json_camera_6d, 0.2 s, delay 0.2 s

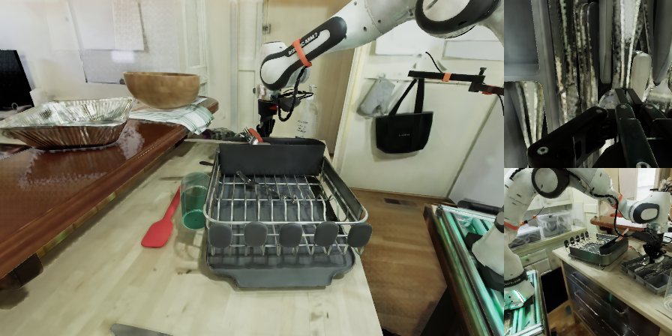R 50 -97 943, -5 89 45, -43 39 -81, 7. Camera 397, 3 -90 -44
{"arm": {"position": [0.050, -0.097, 0.943], "rotation": [0.901, 0.232, -0.367, -0.432, 0.391, -0.813], "gripper": 0.007}}

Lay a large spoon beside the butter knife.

{"arm": {"position": [0.057, -0.104, 0.933], "rotation": [0.902, 0.214, -0.375, -0.431, 0.385, -0.816], "gripper": 0.000}}
